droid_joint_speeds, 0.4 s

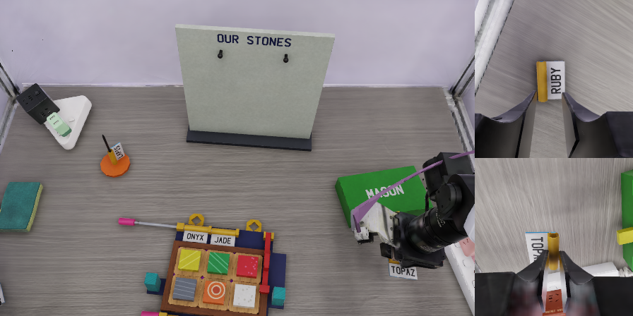R joints -3 85 65 -68 -18 -85, 252 -299 118, 4 30 -95, 99 -12 0, 12. L joints 43 70 26 -9 11 12, 211 469 38, 55 26 -79, 45 -89 2, 27. Camera -11 2 861, 54 -1 -84, -1 -100 1

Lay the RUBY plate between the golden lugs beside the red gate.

[0.00, 0.00, 0.00, 0.00, 0.00, 0.00, 1.00, -0.01, 0.00, 0.01, 0.00, 0.00, 0.00, 0.70]
